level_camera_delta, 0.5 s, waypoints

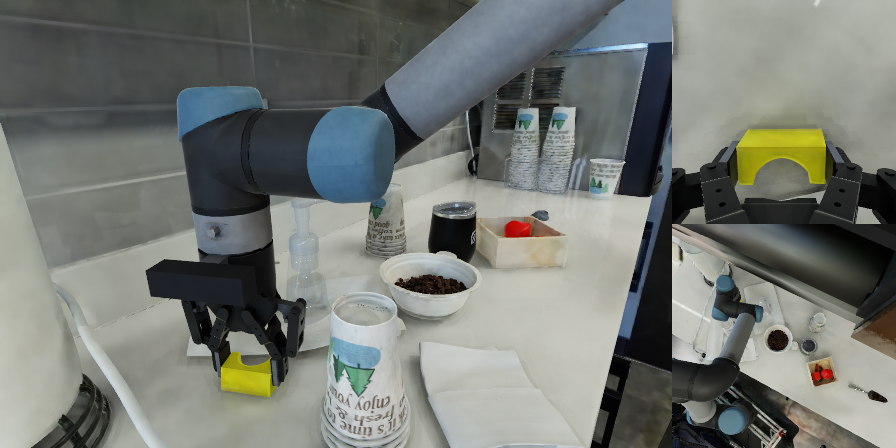R -106 291 358, 0 100 0, -97 0 23, 58. Camera 317, -1 32 95, 100 3 0

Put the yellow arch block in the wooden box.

R528472512500500500460
